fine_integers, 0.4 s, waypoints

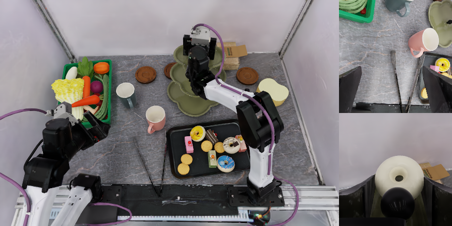R 540 -112 285, 98 -20 7, -20 -98 2, 67. L 176 267 231, 83 -7 -55, 22 -87 45, 92. Camera -167 -26 940, 50 5 -86, 2 -100 -5
54005,-11203,28494,20311,-1893,21703,6677,17562,26745,23052,24559,5947,12867,9196

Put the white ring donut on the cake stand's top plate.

53839,-11041,27731,20386,-1746,21889,8920,17570,26749,23073,24554,5944,12879,9196
